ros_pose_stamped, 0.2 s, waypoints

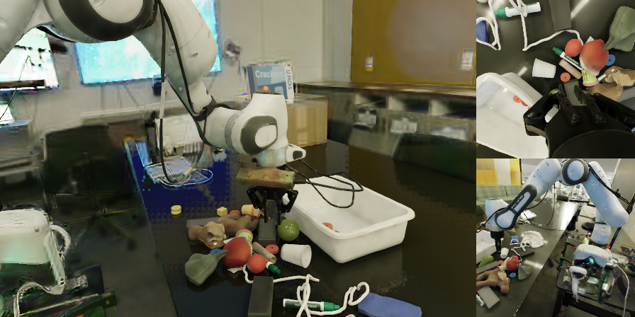R 638 254 108, 4 6 -100, -72 69 1, 34. Camera 268 -431 528, 36 89 -30, 92 -39 -7
pose: {position: {x: 0.6377, y: 0.2540, z: 0.1077}, orientation: {x: -0.390, y: 0.920, z: 0.020, w: 0.029}}
gripper: {position: 0.0342}

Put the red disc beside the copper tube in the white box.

pose: {position: {x: 0.6430, y: 0.2560, z: 0.0976}, orientation: {x: -0.419, y: 0.908, z: 0.011, w: 0.022}}
gripper: {position: 0.0340}
